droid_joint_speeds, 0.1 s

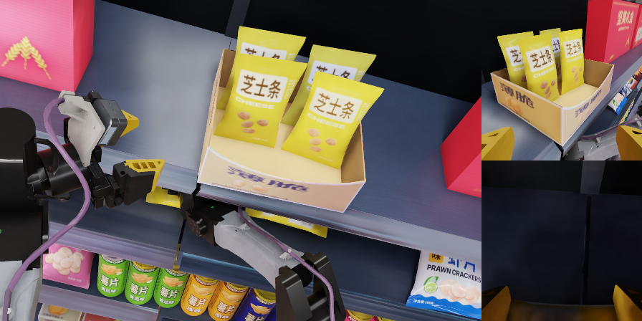R joints 43 159 132 -6 29 19, 563 138 42, 87 15 -47, 16 -99 -2, 69. L joints 19 56 62 -7 69 0, 281 211 427, 64 -77 -1, -77 -64 1, 68. Camera -174 155 984, 64 -10 -76, 13 -96 24

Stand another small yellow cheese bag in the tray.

[0.11, -0.40, -0.77, 0.29, 0.13, 0.19, 0.26, 0.00, 0.00, 0.00, 0.00, 0.00, 0.00, 0.26]
